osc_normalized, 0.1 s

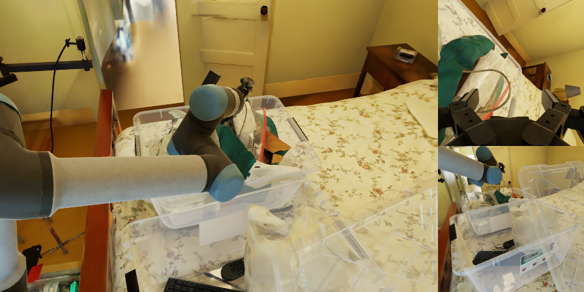R 587 501 381, 44 72 -53, 56 24 79, 85. Camera 392 -265 922, 12 73 -67, 99 -16 0

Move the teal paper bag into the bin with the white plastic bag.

[0.005, 0.007, -0.007, 0.000, 0.000, 0.000, -1.00]
